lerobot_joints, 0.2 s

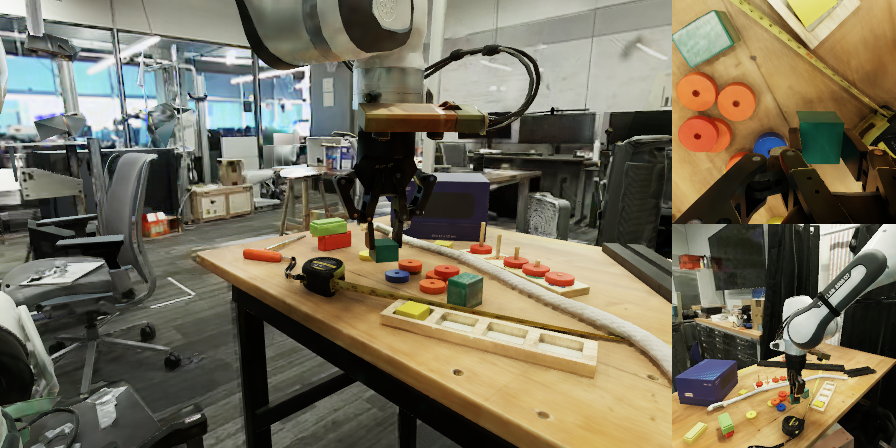R joints 17 -3 -6 -140 2 138 -52, 472 92 75, 1 2 -100, -88 48 0, 31. Camera 58 -288 220, 64 74 -21, 75 -66 -1
{"j1.pos": 16.9, "j2.pos": -2.6, "j3.pos": -6.3, "j4.pos": -139.8, "j5.pos": 1.6, "j6.pos": 138.2, "j7.pos": -51.7, "grip.pos": 37}

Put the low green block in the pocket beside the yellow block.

{"j1.pos": 15.1, "j2.pos": -7.9, "j3.pos": -9.3, "j4.pos": -140.6, "j5.pos": -0.7, "j6.pos": 132.6, "j7.pos": -67.2, "grip.pos": 0}
